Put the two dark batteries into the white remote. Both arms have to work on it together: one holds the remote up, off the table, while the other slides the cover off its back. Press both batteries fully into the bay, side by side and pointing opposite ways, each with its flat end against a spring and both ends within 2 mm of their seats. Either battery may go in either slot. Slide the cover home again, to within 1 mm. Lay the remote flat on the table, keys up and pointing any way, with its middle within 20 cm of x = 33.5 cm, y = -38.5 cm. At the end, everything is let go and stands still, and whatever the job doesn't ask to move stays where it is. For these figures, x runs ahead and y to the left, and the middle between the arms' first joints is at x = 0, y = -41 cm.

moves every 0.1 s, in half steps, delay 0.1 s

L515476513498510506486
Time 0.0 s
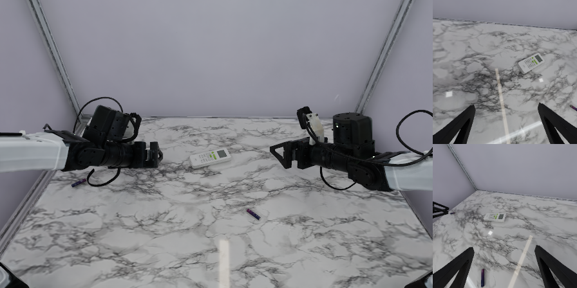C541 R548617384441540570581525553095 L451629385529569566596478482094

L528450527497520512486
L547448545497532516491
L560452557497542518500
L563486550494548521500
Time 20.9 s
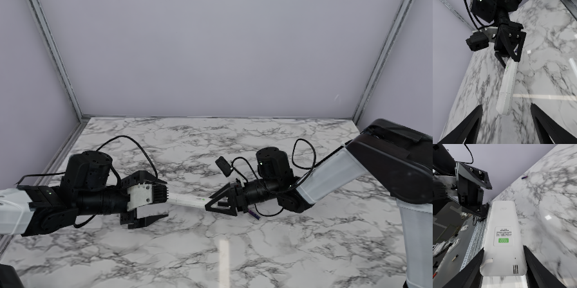C541 R498640352404527487506560579054 L472629348577551539510550414071

R532516482552480492490 L521516464446496507500
R532516482552480494490 L521522463445496509500
R535518481550478494490 L522524461445496509500
R535520479550478494490 L522524461447494509500
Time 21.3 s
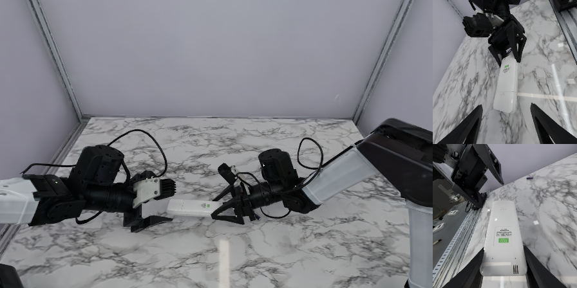C541 R501641349406532486499537593054 L474630345575560530513531406071

R535518479547478495490 L521522463449494510500
R528512483535482496490 L515516469460496507500
R523510486524486495490 L516514475467496505500
R519506491518488497490 L514512479474498505500
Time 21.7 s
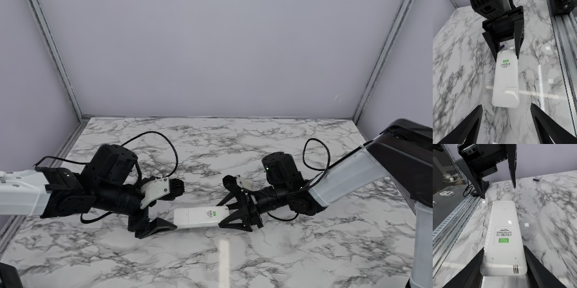C541 R505643346408537485490515598054 L476634342571567521516513402071

R519506491514490496490 L520512481478500504500
R519508491511490497490 L523508484480500503500
R520508489509492497490 L523508486482500503500
R520506489509492497490 L522506488482500503500
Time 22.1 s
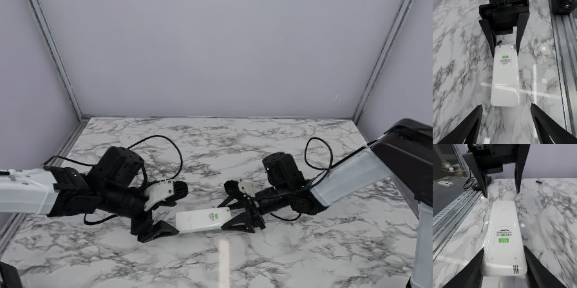C541 R506644345409539484485505599054 L477637341569571517518505402071

R517504491505494497490 L520502489485502502500
R512500495 L515498490489502501500
R509502497 L511496491492504500500
R511502497495498496490 L511494491494504500500
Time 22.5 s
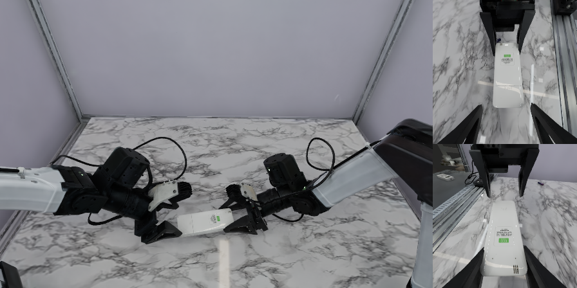C541 R507644344410540484482499598054 L479638340568572515520501402071

R509502497493500496490 L511494491494504500500
R509502497492500498490 L511494491494504500500
R507500498492500498490 L509494490494504500500
R505498497494500500490 L505498491496504501500
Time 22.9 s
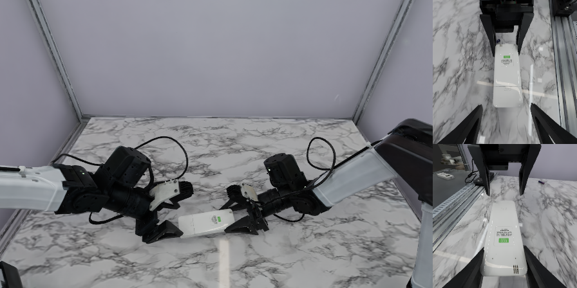C541 R508645344410541484482499598054 L480638340568572514519500402071

R503498497 L502500494
R501496496 L499502496
R499498496
R499498496
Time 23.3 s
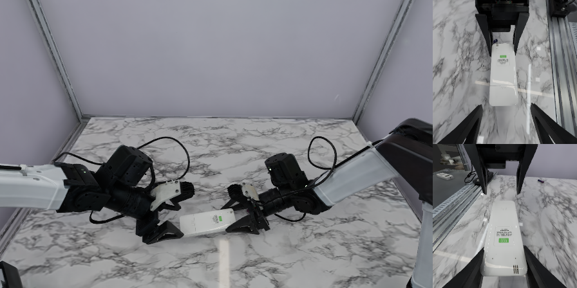C541 R508645344410541484483500598054 L480638339568573511518498402071

R499498496
hold
hold
hold
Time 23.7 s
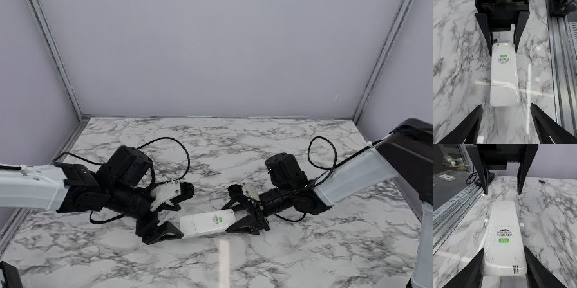C541 R508645344410541483482502598054 L480638339568573511518498402071

hold
hold
L511506505500498494500
L519512508500498492500
L522518509500498487500
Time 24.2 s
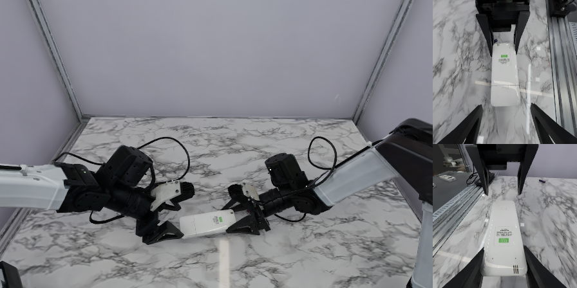C541 R508645344410541483482502598054 L480638339568572511518498402071

L521520506499498489500
L516518503498498491500
L513522500497498495500
L511524497
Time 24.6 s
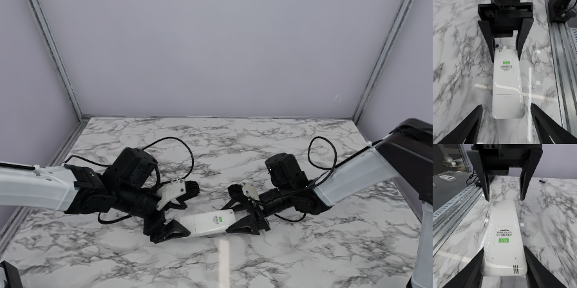C541 R508644344410540483482502598054 L484639341571569512518498402071

L509528498
L507524498
L502518499
L500514500
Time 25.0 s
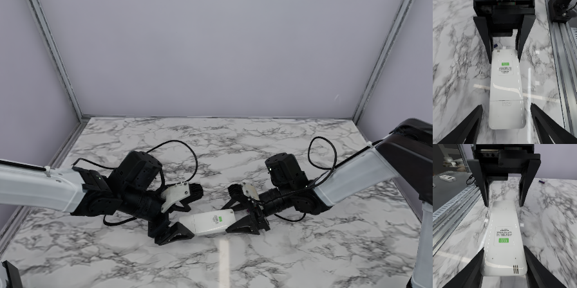C541 R508644344410540483482502598054 L486641341571569511518497402071

L498512499
L496512499
L494514498
L494514498
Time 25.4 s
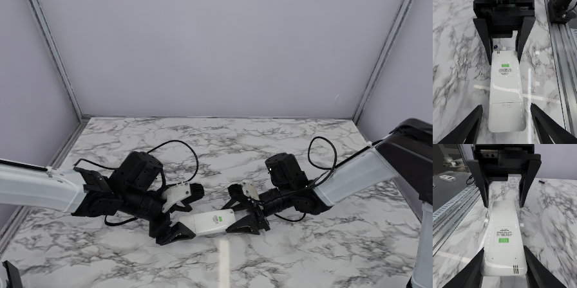C541 R508644344410540483482502598054 L487641341572569511518497402071

L494514498
L492514498
L496508499
hold
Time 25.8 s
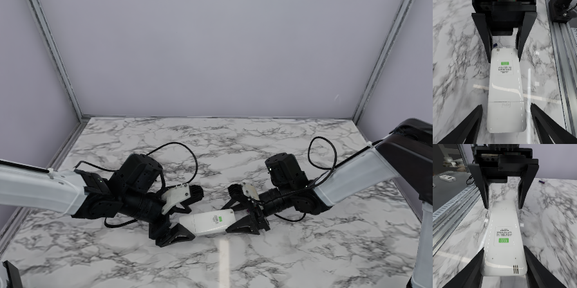C541 R508644344410540483482502598054 L486643340572569511519496402071

hold
hold
L498500501502500501495
L498500501502500501495
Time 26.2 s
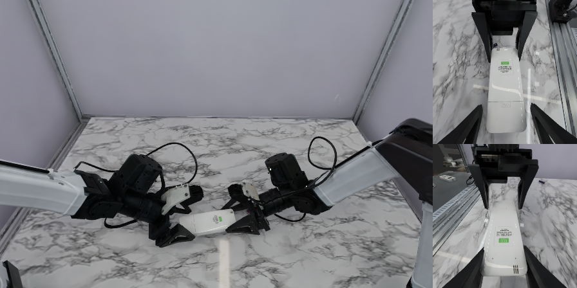C541 R508644344410540483482502598054 L486643341572569511519496402071

L498500501502500501490
L499500502502500501490
L499498502502500501490
L499498502502500501490
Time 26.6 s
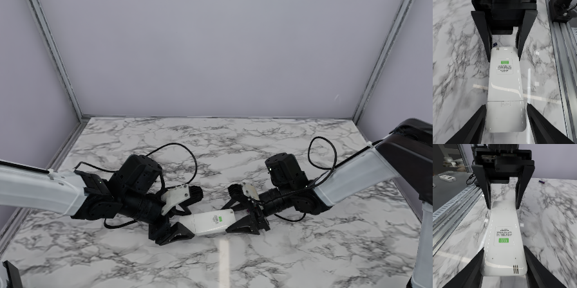C541 R508644344410540483482502598054 L486643340572569511519496402059

L499498502502500501490
L500498500500500500490
L500498500500500500490
L500498500500500500495
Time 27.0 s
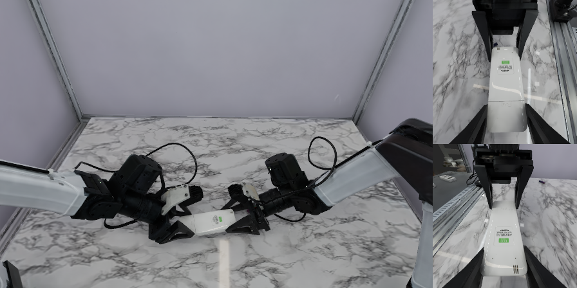C541 R508644344410540483482502598054 L486643341572569511519496402054

L500498500500500500495
L500498500500500500495
L500498500500500500505
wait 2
L490500499
L480500496
L470500495
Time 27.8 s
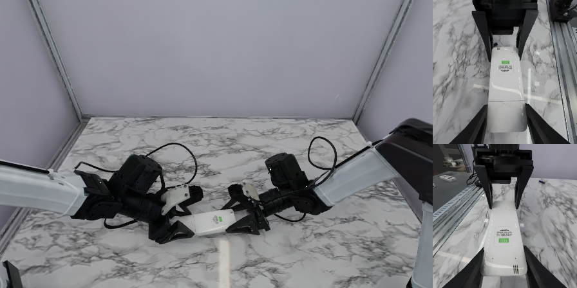C541 R508644344410540483482502598054 L486643340572569511519496402054

L465502492
L460502493
L460500493
L451494488
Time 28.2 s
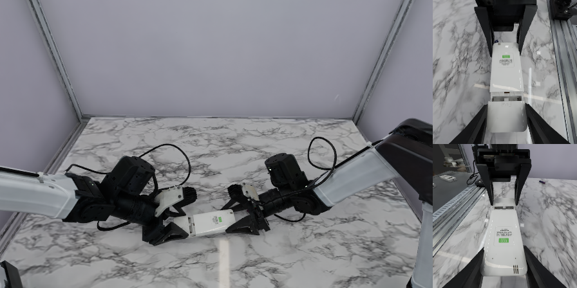C541 R508644344410540483482502598054 L482643340571569513520498402054

L444488486
L437500486
L438518484498504501500
R475502484502508494490 L445540482494506505500
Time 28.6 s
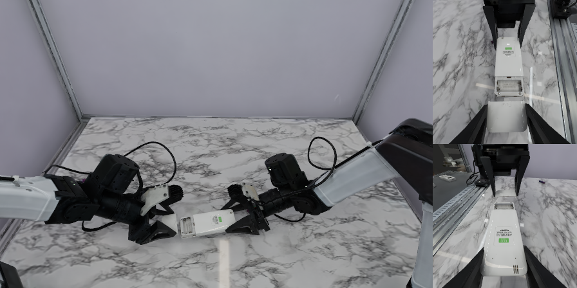C541 R508644344410540483482502598054 L474641340572568515521499402054

R451502467503516490490 L454548480494508507500
R434504456504524487490 L465540485497508503500
R427490445504530493490 L469536485498508501500
R435476460504536499490 L473534486498508499500
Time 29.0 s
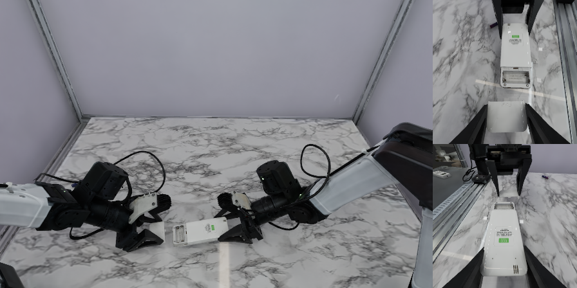C541 R502647337412546486486502599054 L467648338568572514521498402054

R444468477505540504490 L478530489501506498500
R453466490504536507490 L484522491501506498500
R460468494503534509490 L490522493499506496500
R470472495501530511490 L493522496499506496500
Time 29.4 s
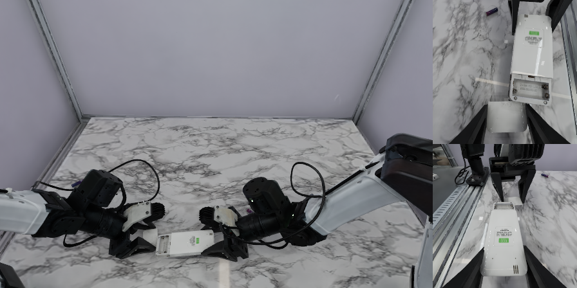C541 R495646330413549498498501600054 L463653336567573513520499402054

R473472492500526513490 L497522497499504496500
R475470493502522515490 L499518496499504496500
R477470493502520515490 L501512496500504494500
R479472494502518513490 L501512496500504494500
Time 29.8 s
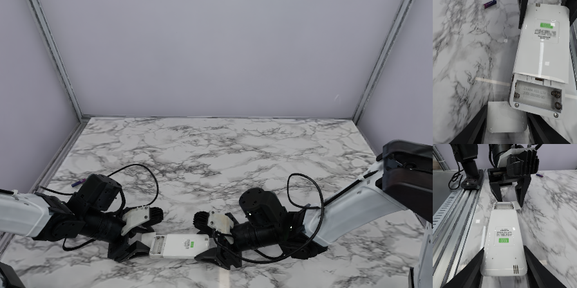C541 R492646327412548505507501600054 L461656336567574513519499402054

R479470494502516513490 L501512498497504495500
R477470493502514513490 L501512498497504495500
R480472496502512513490 L502506499498504493500
R484474499502510513490 L502502499500504494500
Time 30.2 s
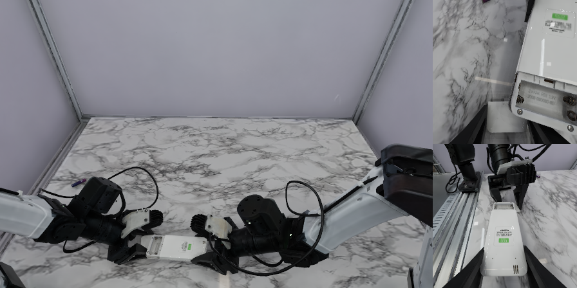C541 R491646325412547510512502599054 L461658335566574512519499402054

R485474502502508513490 L505498497500504494500
R485474502502506513490 L503498497498504493500
R487474502503506511490 L503500497498502493500
R487474502505506512490 L503500497498502493500
